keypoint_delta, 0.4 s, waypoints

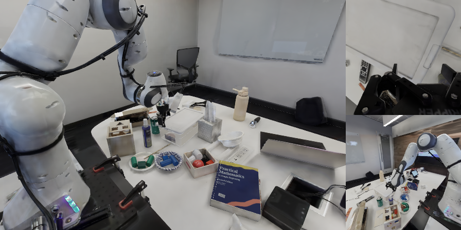R -51 502 910, 12 93 34, -32 36 -88, 88. Camera 658, -1 45 89, 100 3 0

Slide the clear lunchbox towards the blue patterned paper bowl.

R485535510500500500500500500
